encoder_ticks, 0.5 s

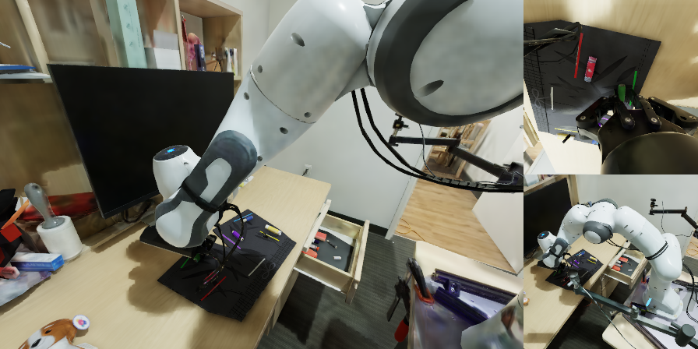R joints 24 51 -13 -95 3 146 86, 666 117 26, 5 -14 -99, 95 32 0, 30. Camera 277 390 526, 49 -75 -45, -82 -57 6
2321,2631,1899,971,2083,3710,3025,30

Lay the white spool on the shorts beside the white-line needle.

2237,2452,1929,716,2050,3793,2752,31
